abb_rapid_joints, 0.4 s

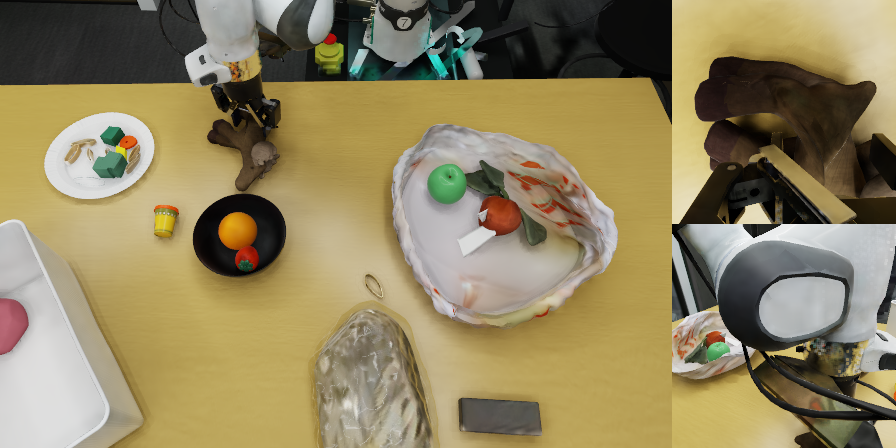R joints -43 6 0 -142 -2 150 -20, 356 -324 52, 1 -1 -100, 37 93 0, 64. Camera 985 -129 818, -47 -1 -88, -3 100 0
MoveAbsJ [-43.0,6.1,0.5,-141.7,-2.0,150.2,-19.8], vmax, fine, tool0;
g_MoveTo 63.7;

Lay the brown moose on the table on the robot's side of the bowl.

MoveAbsJ [-42.9,-5.8,0.6,-138.5,-1.4,134.2,-20.2], vmax, fine, tool0;
g_MoveTo 84.2;
